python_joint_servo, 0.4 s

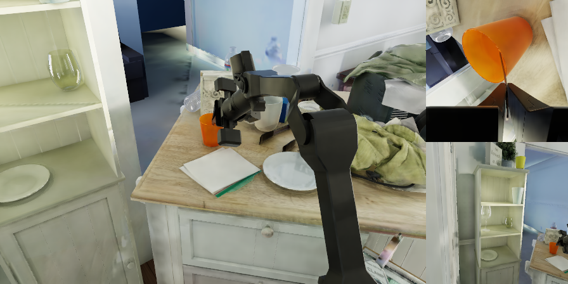R joints -27 125 106 -27 -17 99, 543 -222 109, 73 -4 -68, -59 47 -66, 1. Camera -33 314 524, 63 -58 -52, -68 -74 0
arm.servo_j([-0.478, 2.177, 1.844, -0.464, -0.303, 1.723])
arm.gripper.move(0.001)

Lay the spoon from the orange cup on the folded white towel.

arm.servo_j([-0.478, 2.170, 1.868, -0.495, -0.303, 1.722])
arm.gripper.move(0.000)
